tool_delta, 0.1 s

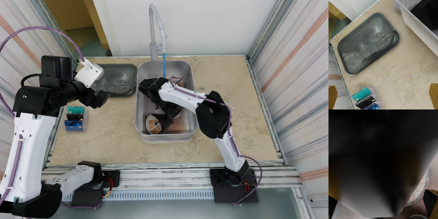R 21 774 464, 28 90 33, 65 8 -76, 92. L -266 510 386, 9 72 68, 82 33 -46, 91. Camera 849, -1 87 49, 100 1 0

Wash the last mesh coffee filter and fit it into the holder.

R500498498501500500501 L500500500500500500501
